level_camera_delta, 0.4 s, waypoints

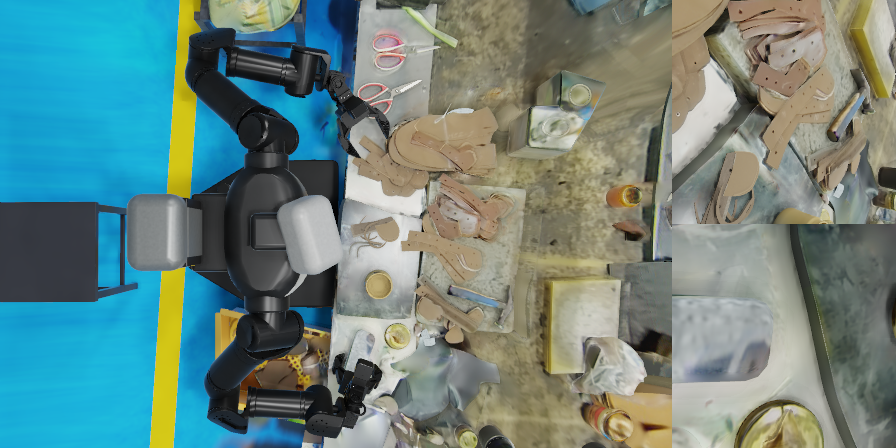R 77 1941 -376, 15 91 40, 94 -1 -33, 92. L 116 1810 255, 49 53 -69, -81 0 -58, 92. Camera 2000, 0 100 2, 100 0 0

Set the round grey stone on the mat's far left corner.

R566488451469461477500 L500500500500500500501
